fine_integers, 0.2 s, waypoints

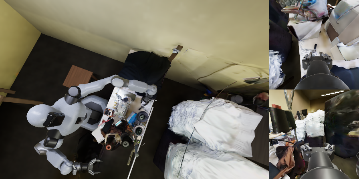R 413 -331 242, 92 26 -29, 26 -97 -2, 90. L 574 345 46, -11 -48 -87, -98 21 0, 41. Camera 532 215 1549, -7 17 -98, 94 35 0
41287,-33135,24151,-23761,-2951,-17527,8980,57447,34535,4623,17019,-21068,4384,4090

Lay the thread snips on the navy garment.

41287,-33135,24151,-23761,-2951,-17527,8980,57397,33847,3941,16613,-21335,4275,4028
